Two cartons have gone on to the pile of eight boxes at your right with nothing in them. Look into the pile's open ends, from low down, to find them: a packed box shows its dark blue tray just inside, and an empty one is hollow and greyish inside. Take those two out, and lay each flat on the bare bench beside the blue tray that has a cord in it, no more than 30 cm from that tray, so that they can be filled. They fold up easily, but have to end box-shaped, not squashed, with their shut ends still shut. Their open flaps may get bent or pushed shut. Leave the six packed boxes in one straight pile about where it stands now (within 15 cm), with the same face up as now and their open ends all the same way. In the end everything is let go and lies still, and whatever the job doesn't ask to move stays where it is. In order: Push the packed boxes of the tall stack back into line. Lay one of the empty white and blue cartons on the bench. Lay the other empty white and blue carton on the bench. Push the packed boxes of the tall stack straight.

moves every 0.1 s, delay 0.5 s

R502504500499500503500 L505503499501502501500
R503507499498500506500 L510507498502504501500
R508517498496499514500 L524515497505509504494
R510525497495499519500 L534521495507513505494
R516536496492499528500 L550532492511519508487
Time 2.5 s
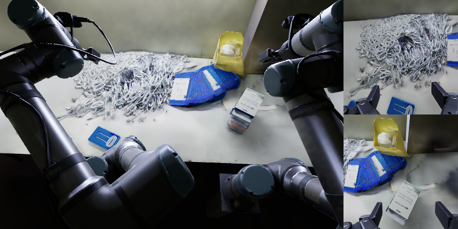C557 R595629390504587549600500493088 L415630397501588547600502494087

R518541496491499532500 L558537491512522508492
R521544496490498536500 L566542490514524510486
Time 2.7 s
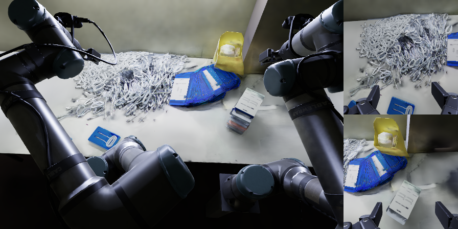C557 R595630390502587549600502493088 L415631397501588548600502493087

R520545495490498536500 L567542489514525510493
R519545495490498537500 L568544488515525510486
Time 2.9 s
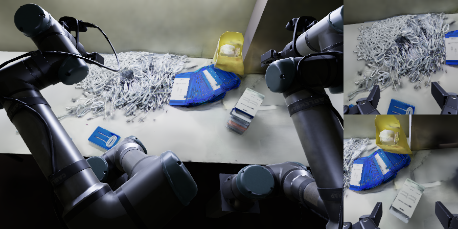C557 R597633389493588547599511494088 L420634396502586551599505488084

R518544495490499537500 L568544488514526510492
R517544496491499535500 L568543489514525510485
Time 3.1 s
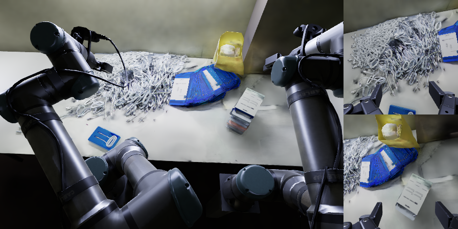C557 R599639388477588543596528494088 L429640394505583556597511476077

R516545496493499534500 L568543488514525510492
R515553496499499530500 L568544488514525510485
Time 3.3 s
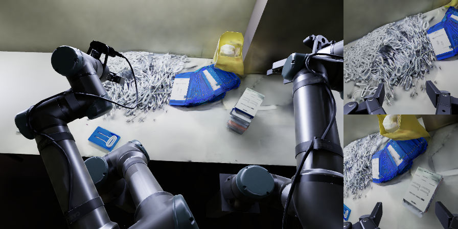C557 R603648387457582537587549493088 L441648392509578562591519463070

R514559495504499527500 L568545488514526510493
R512564495507500524500 L569546488513526510486
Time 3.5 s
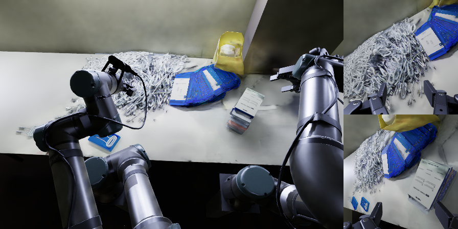C557 R606656386438571532573568490088 L453656389515572567583528451062

R509565494507500525500 L568546487513525510492
R508558496507501522500 L568546487513525510485
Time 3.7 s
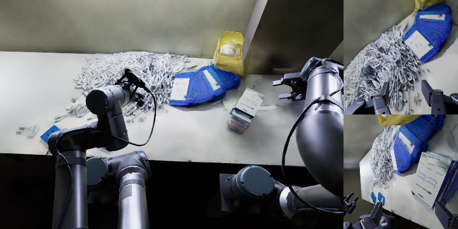C557 R609664385423557528556582487088 L466664387522567571572538442055

R507551496506500520500 L568546487514525511492
R505535498504500513500 L569547487514526511485
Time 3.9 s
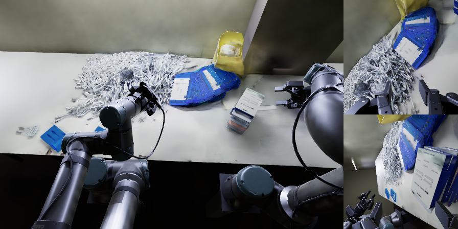C557 R612674384413541528539591487088 L478671384530561573559548435047

R503524498503500509500 L569546487514525511492
R502510499501500503500 L568545488514525510486
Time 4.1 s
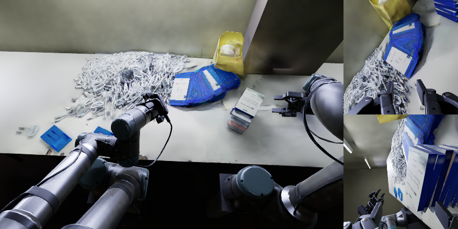C557 R613686383408526529524597492088 L491680382538557573545557431040

R501504500 L569545487514525510492
L566544487514525510485
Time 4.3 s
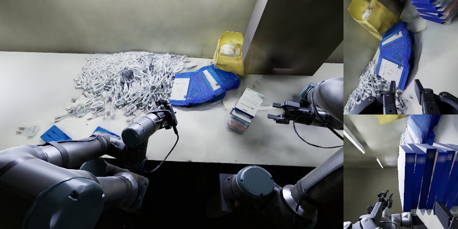C557 R615696382405511531510599496088 L503688379546553571530566431032

L566543487514525510492
L555537489512521508488
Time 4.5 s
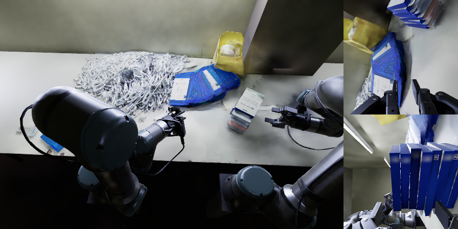C557 R615703381405502531502600499088 L515696376554550567514574434024

L547531491510518507500
L530520494506511504495
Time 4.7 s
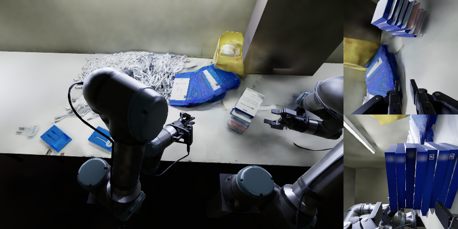C557 R615705381405500531500600500088 L528704373562548563500580440017

L521514496504508503500
L509507498501503501500
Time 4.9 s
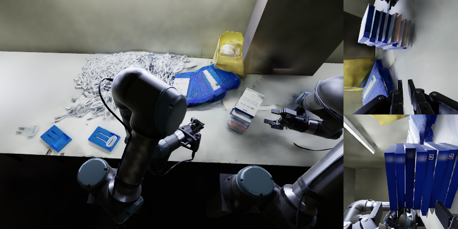C557 R616705381405500531500600500088 L540712371568546557486585448009

L505503499
hold
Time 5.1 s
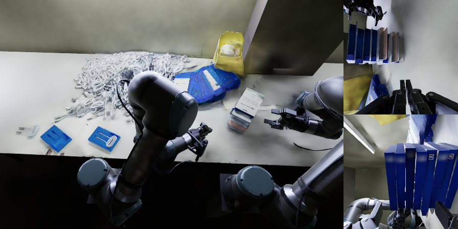C557 R616705381405500531500600500088 L550719368573545551475587458003

hold
hold
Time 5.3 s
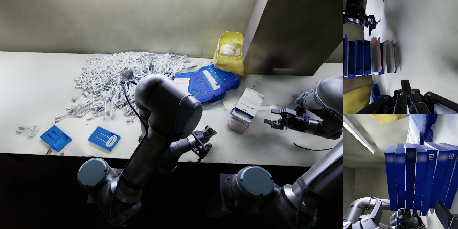C557 R616705381405500531500600500088 L555723367576545547470588463001

hold
L501498505497500500500
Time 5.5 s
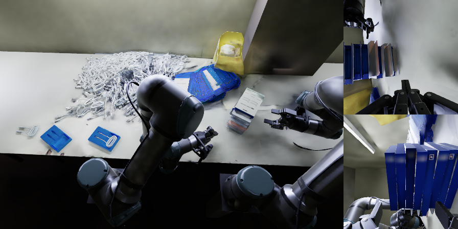C557 R616705381405500531500600500088 L557724367576545546469588465000

L502497509494500501500
L504492522487500501500
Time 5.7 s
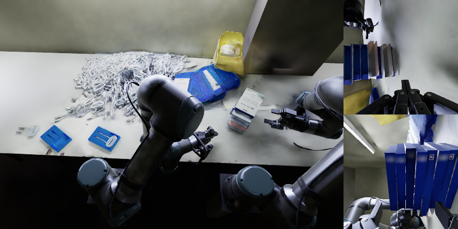C557 R616704381405500531500600500088 L557724367576546546469588464000

L506489531481500502500
L509483546471499503500
L511480553466499504500
L514477557462498503500
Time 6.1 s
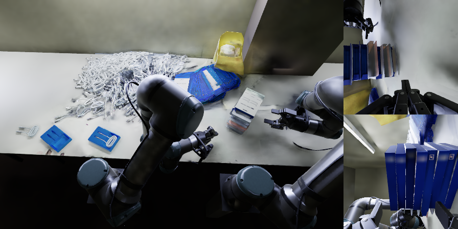C557 R616704381405500531500600500088 L557724367576547545468587462000

L515478555462498503500
L524478551464496508500
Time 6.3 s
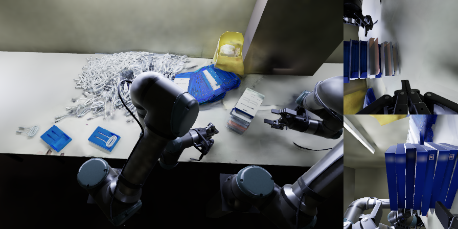C557 R616704381405500531500600500088 L558723371575552541467583455000

L530478550467495513500
L533481540472494515500
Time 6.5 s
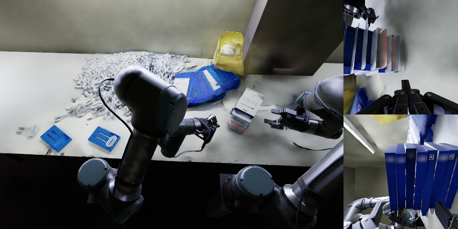C557 R616704381405500531500600500088 L560720379573561530465572440000

L530486532476495513500
L522492519484496509500
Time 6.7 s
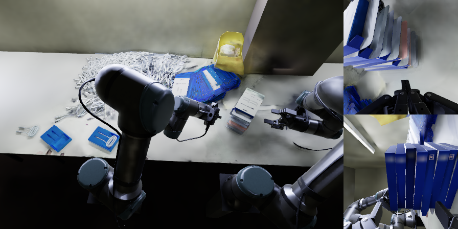C557 R616704381405500531500600500088 L563716390571569515464554424000

L515495513490498506500
L506500504496499503500
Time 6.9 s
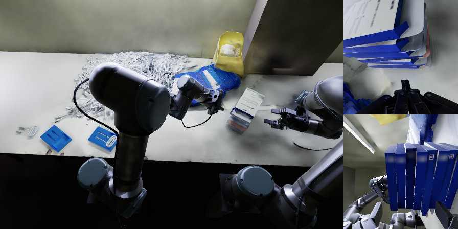C557 R616704381405500531500600500088 L568712399566575500463533413000

L503500502
hold
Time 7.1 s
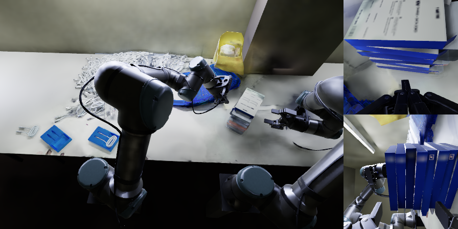C557 R616704381405500531500600500088 L574709406559580489464514408000

hold
hold
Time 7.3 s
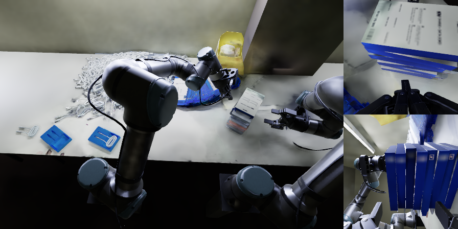C557 R616704381405500531500600500088 L578707410554582482466503406000

R495500502 L502503498501500503500
R489500505 L505505495502500505500
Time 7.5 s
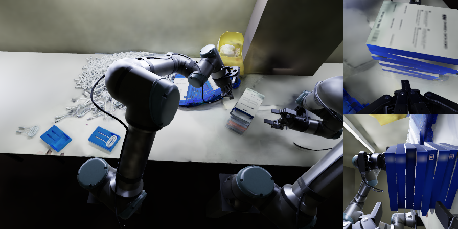C557 R616704381405500531500600500088 L579707411553583481466500406000

R477499509 L510507491503500510500
R470499512500499500500 L513509489504500513500
R472499510 L514507489503500511500
R479500508 L513505490502500507500
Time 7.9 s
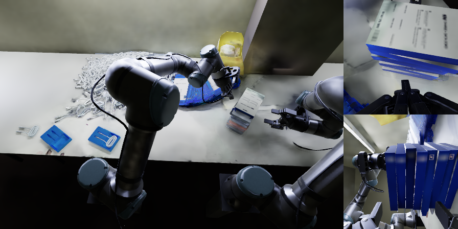C557 R616704381405500531500600500088 L579707410552583481466500406000

R490500503 L513501491
R495501501 L514500491
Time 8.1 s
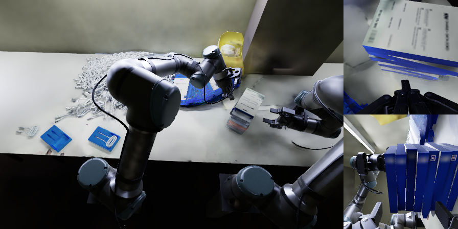C557 R613704383405500531500600500088 L581708409549585482466500406000

L512500492
L511500493
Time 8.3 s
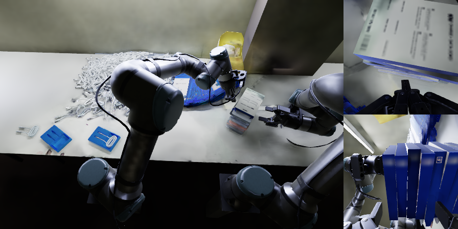C557 R608704385405500530500600500088 L583710407542590485466500406000

L507500496
L504500498
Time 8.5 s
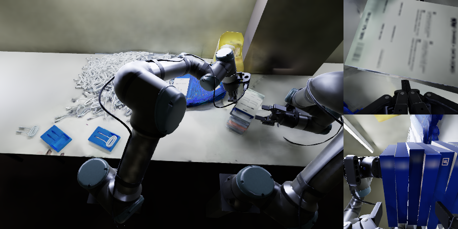C557 R605704387405500530500600500088 L585711405538591486466500406000

hold
hold
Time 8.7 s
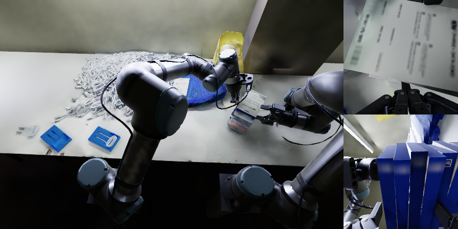C557 R604704387405500530501600500088 L587711403538591486466500406000

hold
hold
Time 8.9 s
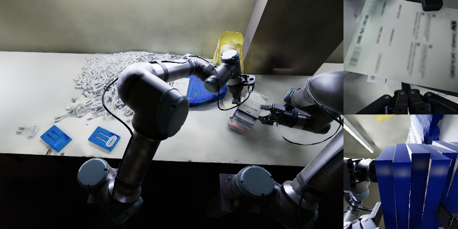C557 R604704387405501530501600500088 L589711402538591486466499406000

R502500500500499501460 L495498502
R504500499500499501460 L490498503
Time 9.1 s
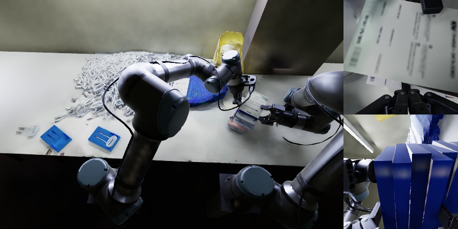C557 R604704387405500530500600500088 L590711402538591486466500406000

R504499500500500500460 L476496504
R502499500500500500460 L467494503500499499500
R501495501500500500460 L466495493501488492514
R501491500500500500460 L473498482502478485508
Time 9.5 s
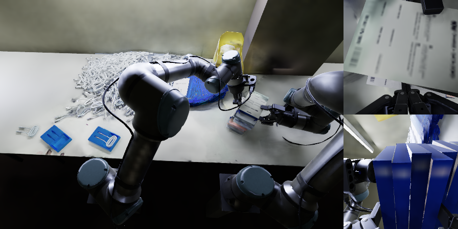C557 R604704387405500530500600500087 L590711402538591486466500406000

R500485500 L477501470502469480514
R500480500 L478501467501469479500
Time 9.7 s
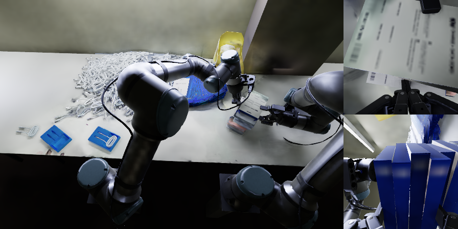C557 R604704386404500529500600500079 L588711403538592486466499406000

R500481500 L479503464501468479516
R500484501 L479503465501469479508
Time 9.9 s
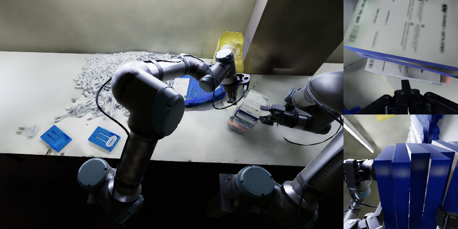C557 R605704386404500529500600500079 L581710403539591487468500405001

R501492501 L482503470501473483513
R501496501 L484502475501478486505
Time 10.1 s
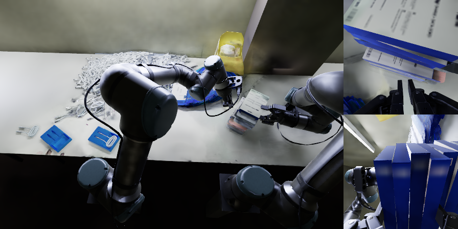C557 R605702386404500529500600500078 L577710399550586495483504401011

L489503483501485491507
L492502488500490494500
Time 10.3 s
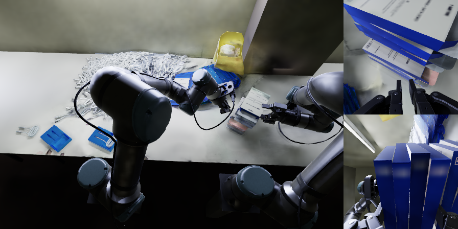C557 R605699386404500529500600500078 L573710393561579506504505400016

L497501495500496497500
L498501498
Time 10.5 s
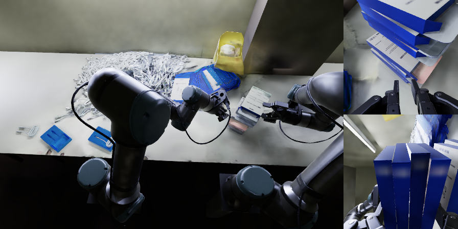C557 R605697386404500529500600500078 L569711387569570519524504403024

hold
hold
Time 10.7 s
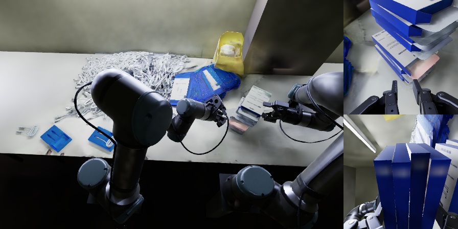C557 R605696386404500529500600500078 L566711383571564529537501407030

hold
hold
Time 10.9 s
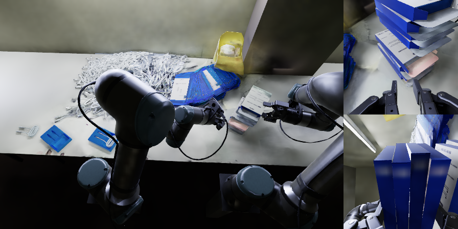C557 R605696386404500529500600500078 L565711382571562533542500409031

L505502502
L510504504
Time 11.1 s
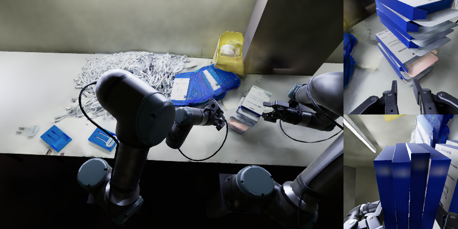C557 R605696386404500529500600500078 L565711381572561533542500409031

L519507509
L523510511500499500500
L522509510
L517507507
L509503503500499500469
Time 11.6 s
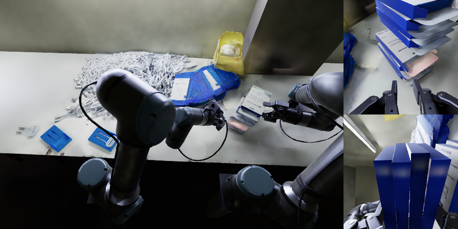C557 R605696386404500529500600500078 L565712382572561533542500409031

L504501501500499500469
L500500500500499500471
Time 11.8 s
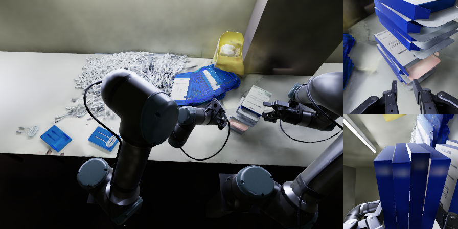C557 R605696386404500529500600500078 L569713383572561533542500409031

L500500500500500500487
hold
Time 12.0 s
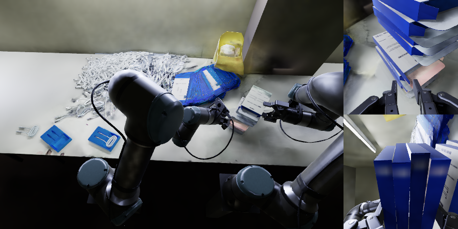C557 R605696386404500529500600500078 L573715385571561534543500410031

hold
hold
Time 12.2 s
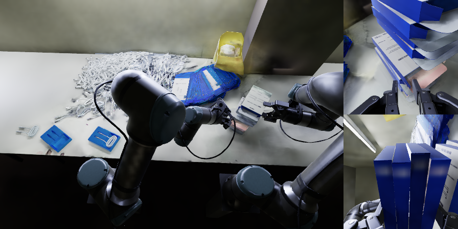C557 R605696386404500529500600500078 L574715385571561534543500410021

hold
L496496498
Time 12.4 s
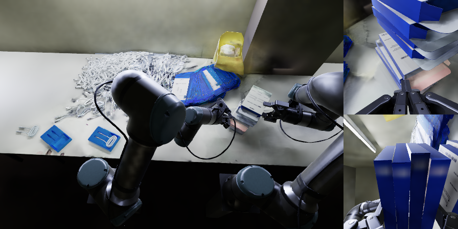C557 R605696386404500529500600500078 L574715385571561534544500410001

L492493496
L478492490
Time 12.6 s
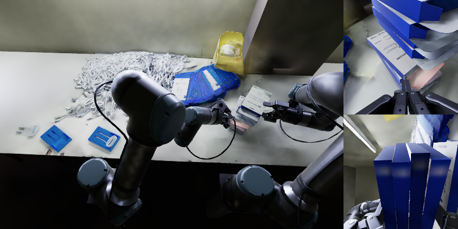C557 R605696386404500529500600500078 L574715385571561534544500410001

L468493484
L454495481
